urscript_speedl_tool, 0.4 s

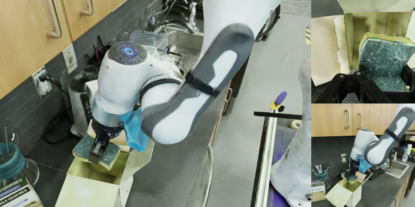R -151 580 416, -29 95 5, -23 -2 -97, 58. Camera 801, 0 69 72, 100 0 0

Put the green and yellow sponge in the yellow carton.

speedl(in_tool([0.027, -0.002, 0.124, 0.00, 0.19, 0.00]), a=5)
rq_move(198)
